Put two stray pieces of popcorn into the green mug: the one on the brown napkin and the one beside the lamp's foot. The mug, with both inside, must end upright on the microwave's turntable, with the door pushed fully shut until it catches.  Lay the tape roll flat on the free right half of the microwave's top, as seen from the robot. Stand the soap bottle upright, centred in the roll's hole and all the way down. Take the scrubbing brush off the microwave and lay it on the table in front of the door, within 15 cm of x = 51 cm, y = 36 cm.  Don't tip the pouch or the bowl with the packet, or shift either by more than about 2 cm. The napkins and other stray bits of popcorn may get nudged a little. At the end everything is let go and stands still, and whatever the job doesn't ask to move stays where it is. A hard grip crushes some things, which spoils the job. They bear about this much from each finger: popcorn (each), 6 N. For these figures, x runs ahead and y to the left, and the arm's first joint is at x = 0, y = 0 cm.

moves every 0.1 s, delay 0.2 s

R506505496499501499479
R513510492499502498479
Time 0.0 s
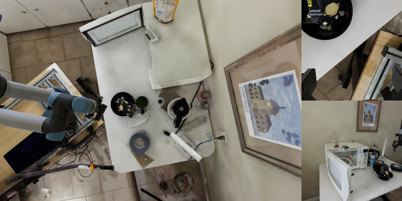C586 R422798261498600499451498413085

R528522481497504496480
R539531473497506495494
R549540466495508494500
R551543465495508494500
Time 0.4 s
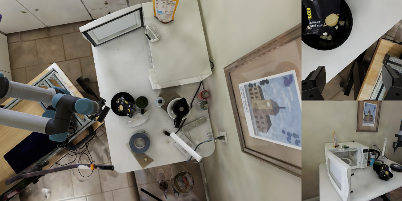C586 R429802256502600497449498414064

R552545464495508494500
R552545463495508494500
R552544463495509494500
R552544464495509494500
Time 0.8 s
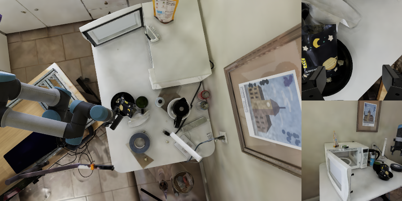C586 R451818242511599489439498420064

R551546464496508494500
R551546463496507493500
R548548462496507494500
R546549462496507495500
